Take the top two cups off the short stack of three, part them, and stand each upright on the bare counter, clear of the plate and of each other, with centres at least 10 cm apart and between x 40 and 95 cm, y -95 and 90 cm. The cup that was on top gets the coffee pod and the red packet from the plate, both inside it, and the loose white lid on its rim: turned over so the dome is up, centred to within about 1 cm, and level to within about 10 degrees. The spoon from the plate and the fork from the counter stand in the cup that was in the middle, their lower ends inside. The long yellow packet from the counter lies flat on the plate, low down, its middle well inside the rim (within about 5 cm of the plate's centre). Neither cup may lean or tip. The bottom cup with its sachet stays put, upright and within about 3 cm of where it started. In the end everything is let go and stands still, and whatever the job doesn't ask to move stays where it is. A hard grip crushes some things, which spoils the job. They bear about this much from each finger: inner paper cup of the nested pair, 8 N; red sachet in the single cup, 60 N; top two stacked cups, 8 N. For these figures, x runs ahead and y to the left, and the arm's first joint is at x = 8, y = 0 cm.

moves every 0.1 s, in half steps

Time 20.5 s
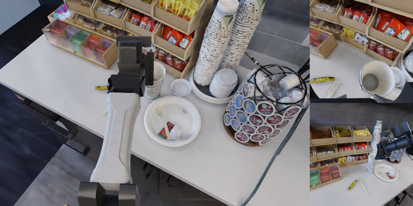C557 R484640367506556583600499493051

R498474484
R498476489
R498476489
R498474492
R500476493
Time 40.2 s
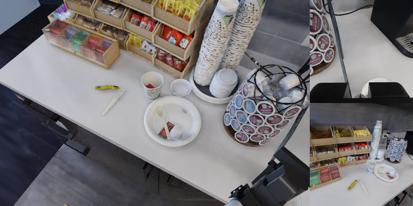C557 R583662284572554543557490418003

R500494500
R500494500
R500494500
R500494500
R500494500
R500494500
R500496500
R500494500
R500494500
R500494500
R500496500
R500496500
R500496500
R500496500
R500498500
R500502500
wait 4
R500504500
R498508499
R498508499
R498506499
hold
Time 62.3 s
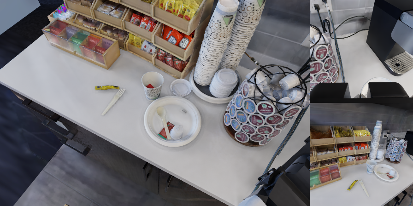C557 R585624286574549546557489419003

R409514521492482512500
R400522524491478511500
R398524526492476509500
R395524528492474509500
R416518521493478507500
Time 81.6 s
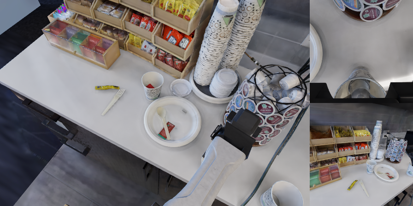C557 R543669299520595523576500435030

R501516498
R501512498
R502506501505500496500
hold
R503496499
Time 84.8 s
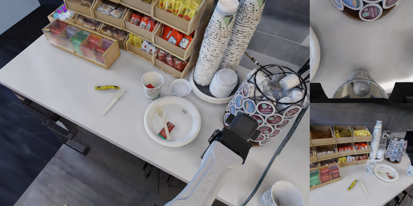C557 R543671299522594525576500435037

hold
hold
hold
hold
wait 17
R502484501
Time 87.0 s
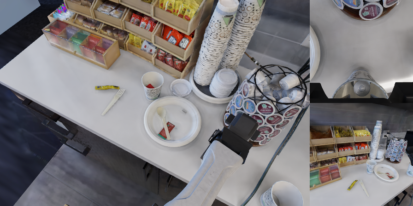C557 R543671298522594525576500435037

R502466501
R500440500
R498422496
R486426500502494501489
R474440502503486502489
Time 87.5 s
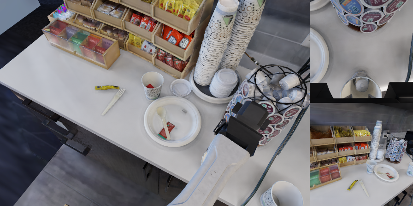C557 R545657301524592529576500436026

R457470514509474501500
R445482528516466498500
R437480544525458495500
R430472561533454491500
R430462579541452486500
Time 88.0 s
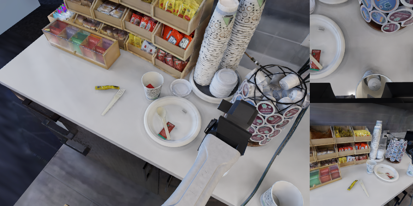C557 R536658305515591538587507451025

R434458588544454484500
R450462570536466486500
R450466570535468487500
R448470571535468487500
R448470564532472488500
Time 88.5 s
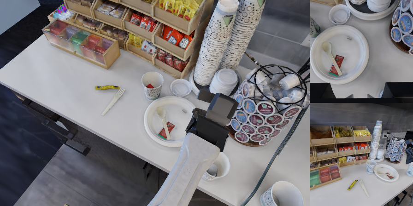C557 R527657317508583555595510471025

R436468570532470488500
R434466576535468487500
R438464571535470487500
R435474572537468488500
R434480574538466487500
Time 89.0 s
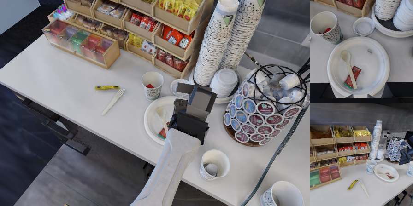C557 R516658329499575566599511489025

R443482563534470489500
R450500556535470487500
R457522550537468488500
R464530539533472491500
R474536528530474491500
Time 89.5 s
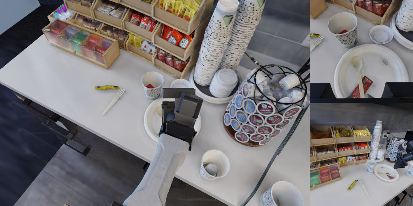C557 R509666335489566574599509506026

R485532526531476490500
R489538519526480491500
R494540513522482493500
R496530514519486493500
R499528509516490494500
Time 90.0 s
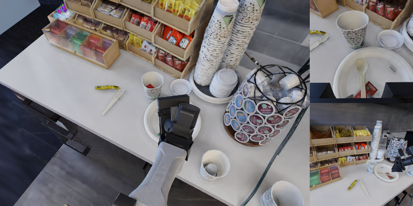C557 R507674337482559579598506518026

R502526504513492494500
R503526502511494495500
R503528499508494496500
R501528498507494497500
R501528496505496496500
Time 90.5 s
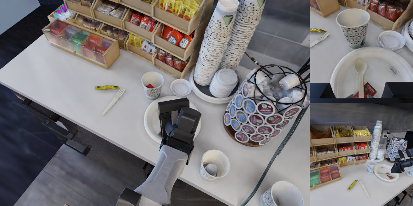C557 R507677338481556581598504521026

R499528494505496496500
R499526494505496496500
R499520494
R499516494
R498512496
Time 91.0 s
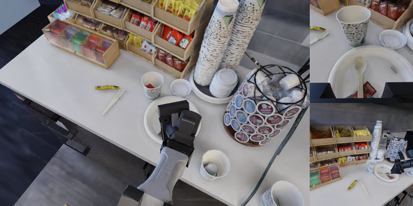C557 R508679338480555581597503522026

R496512495
R497512493
R497514493
R497510493
R498504499
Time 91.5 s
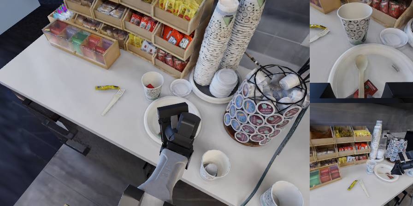C557 R507681337480555581597502523026

hold
hold
hold
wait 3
R499510502499504502500
R498518503499508502500
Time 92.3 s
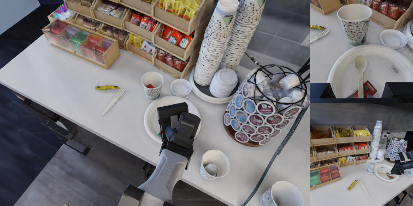C557 R507681337480553582597501523026

R499526504499508502500
R499528504499508502500
R504522505497508501500
R504516505499508502500
R506514506500508500500
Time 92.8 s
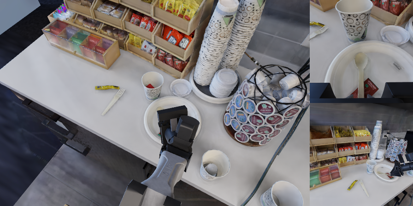C557 R507685337480553582597501523026

R504512505500508500500
R503518502497508501500
R503520502497508501500
R505518503497508501500
R503512502497508501500
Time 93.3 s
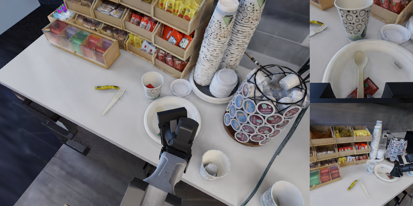C557 R507687337480553582597501523026

R503508502497508501500
R502504504497508501500
R502504504497508501500
R503504502497508501500
R501504503499506502500
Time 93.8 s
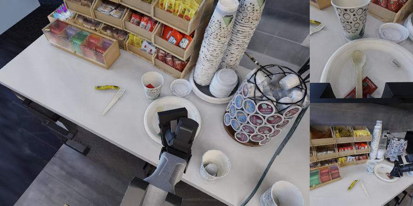C557 R508688337482553583598501520026

R498504503
R496502502
R494502501
hold
hold
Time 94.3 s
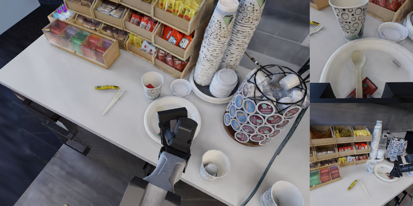C557 R508688337483554583598502519026

R500500500500500500495
R501500498500500500495
R501500498500500500490
R501500498500500500492
R500500500500500500492
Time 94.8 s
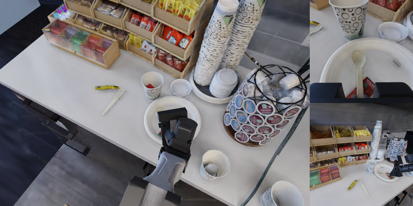C557 R508688337483554583598502519011

R500500500500500500495
R500500500500500500495
R500498500500500500495
R500500500500500500505
hold
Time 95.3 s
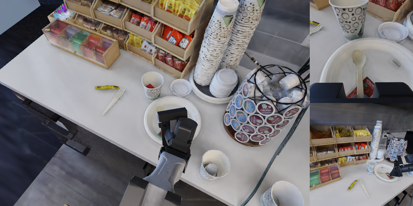C557 R508688337483554583598502519009

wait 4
R502486501501500498500
R502474504504500498500
R503450507511500495500
R504426508514500493500
R517398499512496486500
R527372492508494481500
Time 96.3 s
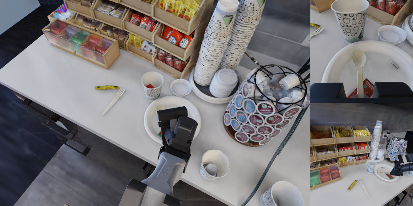C557 R508684337483553583598500519009

R548358472493490474500
R565350457482488466500
R578356437470486463500
R578372413458486462500
R568392399451484465500
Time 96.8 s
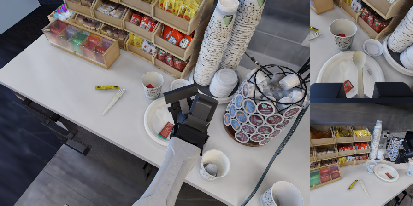C557 R521657335490561578595483526009

R560406389446484466500
R562424383444484465500
R566440380443486467500
R573460373441488465500
R578464369442490464500
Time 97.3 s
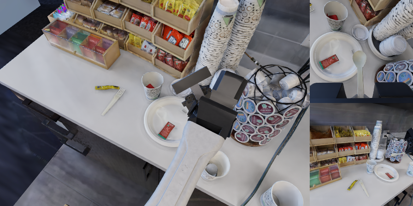C557 R535637322503578563587467537009

R575468377450490464500
R569466387456490465500
R561468401462490467500
R562468411466490468500
R565466414469490467500
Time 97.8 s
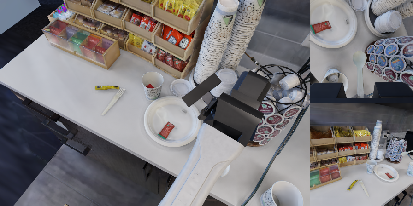C557 R548631307518587547578458547009

R567464418471490468500
R570464417471490468500
R572464418470490470500
R567468422468490472500
R570476421466490475500
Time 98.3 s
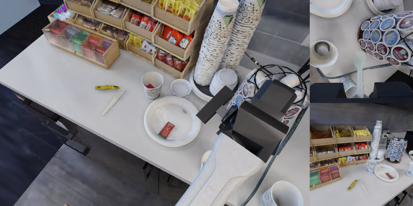C557 R562626295533588535568453556009

R569482419462490477500
R563488424463490480500
R564494423459490482500
R564498423457488485500
R557500430460490488500
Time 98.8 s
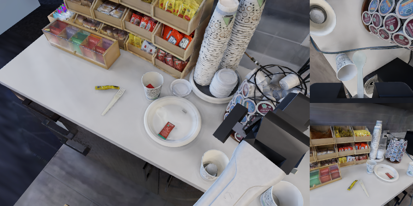C557 R574627284542589518561458567009

R556502431459490489500
R549502434462490492500
R543502440464490493500
R538502446467492495500
R531502453471494497500
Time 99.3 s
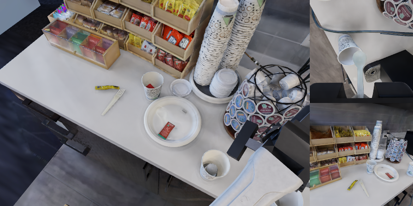C557 R583628275546589503556468576009

R527504460475494498500
R523500465479494498500
R518492466482496498500
R518494469484496499500
R517498471484496499500
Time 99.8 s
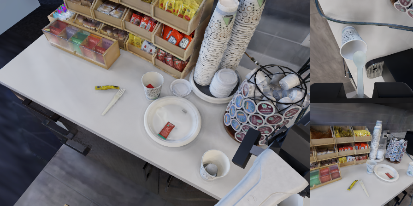C557 R587630272547588496555475580009

R519498472486496500500
R517494471487498498500
R514494476491498499500
R511492481493498500500
R506492484
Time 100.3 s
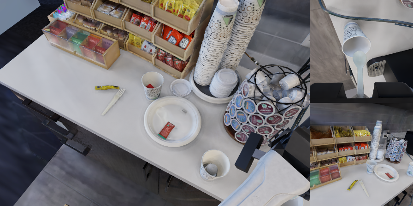C557 R588631270547588492554478581009

R506492484
R506490484
R506490484
R504490486
R501492491
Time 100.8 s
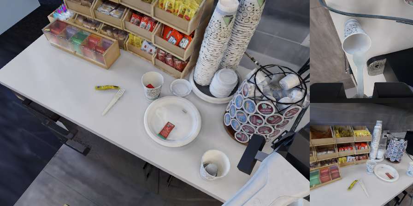C557 R590630268548587492554478581009

R496498495
R497502498
R496504499
R497502501
hold
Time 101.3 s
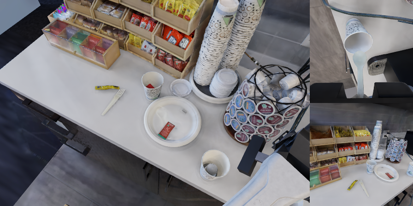C557 R589630268547588491553480582009

hold
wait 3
R499510504
R498522506498500499500
R499542509497500501500
R501546510497500498500
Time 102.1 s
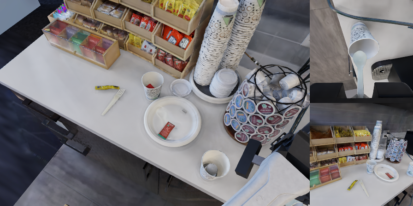C557 R589638267542590486555487583009

R506538513500500493500
R506530516502500489500
R507524522504500486500
R506522523504500486500
R505502521507500486500
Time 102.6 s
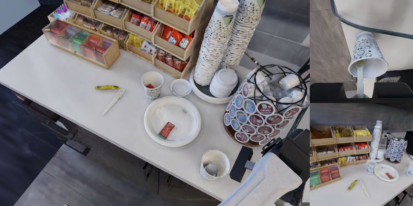C557 R589651268539590481555494584009

R504502519507500486500
R505504518507500486500
R502512516505500489500
R501500517505500489500
R503494517506500487500
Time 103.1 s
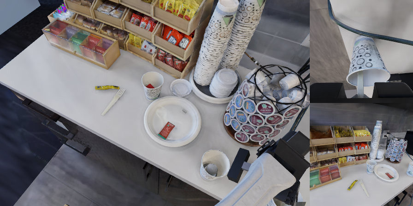C557 R590656268540589480554494584009

R502498516507500490500
R498504513506500492500
R498506513504500493500
R498508513504500493500
R500508514503500492500
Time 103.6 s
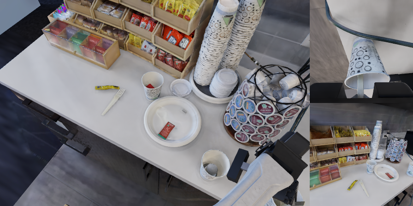C557 R590658269541589480554494584009

R498508513504500493500
R497504515504500493500
R498502513504500493500
R497498512504500493500
R497500512504500493500
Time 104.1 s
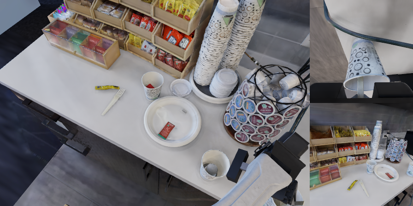C557 R591659269542589480554494584009

R495500511503500495500
R496494509505500496500
R500486507506502494500
R501486503505502496500
R500488500
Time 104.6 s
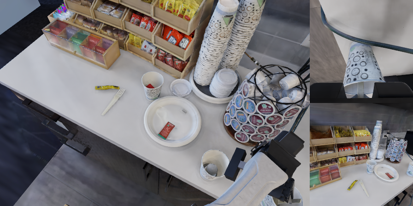C557 R590660271543588481554492584009

R498488499
R498488499
R498490499
R498490499
R498494499
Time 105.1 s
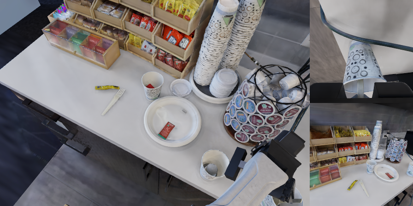C557 R590659271543588481554491584009

hold
hold
hold
R498502499500500500522
R498502499500500500522
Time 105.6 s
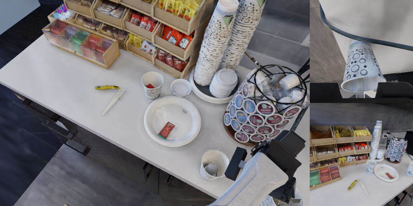C557 R590658271544588482554491584025

R498502499500500500515
hold
hold
hold
hold
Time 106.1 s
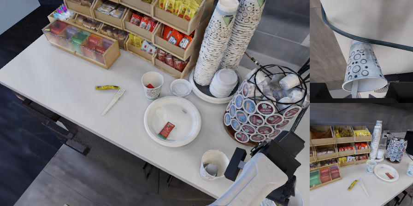C557 R590659270543588481554491584031

hold
hold
hold
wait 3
R500482500
R500464500
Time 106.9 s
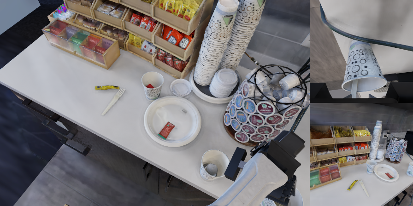C557 R590658270544588482554491584031

R500430500
R500402500
R479404513508506503520
R455430520514510507520
R430476533519512515509
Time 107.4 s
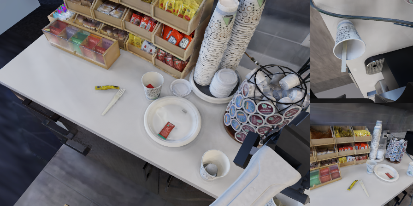C557 R590634274553584490555475580052

R418504544524514518500
R429512537522512517500
R432490536528516512500
R432470536536518507500
R438462531534516503500
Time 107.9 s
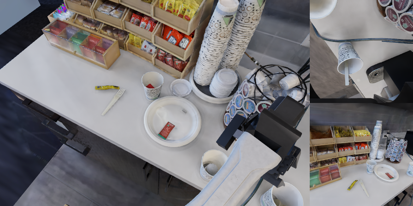C557 R578634282548588499562467571050

R433458539537516503500
R428460543538518504500
R434470540534516506500
R429478544534516511500
R428480546534518513500
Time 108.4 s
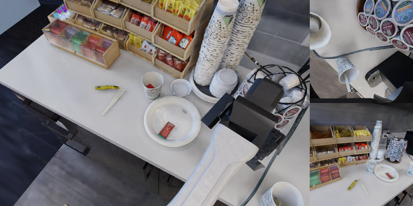C557 R567628292550586514567452557050

R429480544533518512500
R424486545532518517500
R420498547530518520500
R420500547529516522500
R419504549528516523500
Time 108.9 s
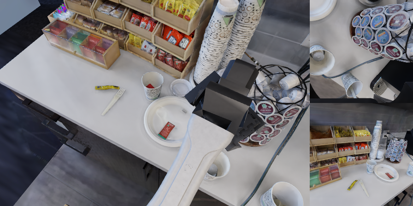C557 R554624302547584527574445539050

R418510551528516526500
R418512551527518528500
R417516555524518528500
R416516557525516527500
R418526561524516528500
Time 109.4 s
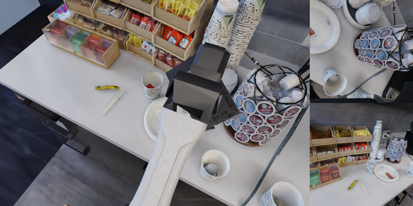C557 R538620312542581541582447521050

R420540562520516531500
R424530567524516528500
R426526571525516527500
R427528574528516526500
R425530575528518526500
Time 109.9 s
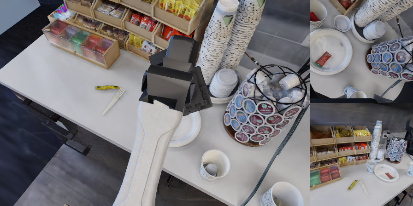C557 R523623323535579550590457506050

R428528572527518525500
R430524569531520526500
R434532566532522524500
R446538555528520523500
R459548550524522521500
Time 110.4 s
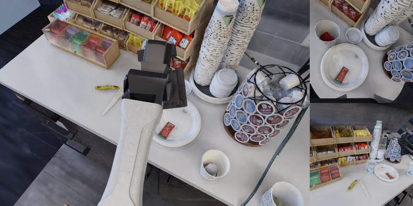C557 R510632332531577556595469491050

R472554546525524519500
R477556538524524518500
R486564532520522516500
R493566529519522515500
R498570525517522514500
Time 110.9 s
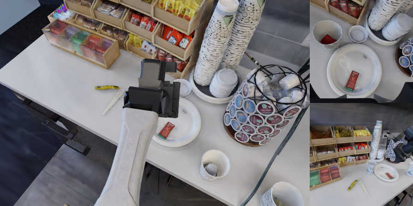C557 R506648334530577556595481476050

R500550524515518510500
R504550522513518509500
R506554523513518509500
R506574516512520511500
R507562512508518510500
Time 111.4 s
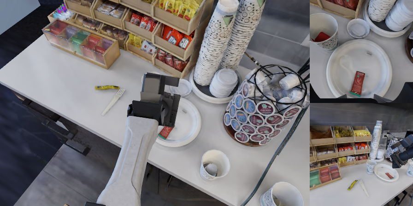C557 R504662335530577556593488466050

R508564513508518510500
R511558519509518508500
R510570517506518509500
R511574509503516509500
R512566508500514507500
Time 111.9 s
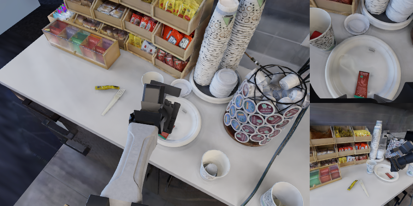C557 R503669336530576558591495458050

R512566508498512506500
R514564507497512505500
R516568506495510504500
R514570500492510504500
R516570498489510505500
